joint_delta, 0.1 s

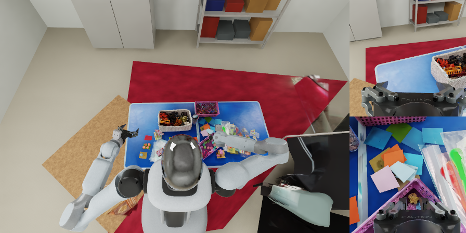R joints 8 29 -84 103 117 -9 42, 417 -304 24, 34 -5 -94, -9 -100 3, 27. L joints 102 -39 -54 -126 -51 32 2, 417 316 242, 77 -24 -59, -30 -95 -1, 101. Camera -117 35 1432, 46 -2 -89, 0 -100 2

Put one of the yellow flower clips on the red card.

R497503499494498502496499
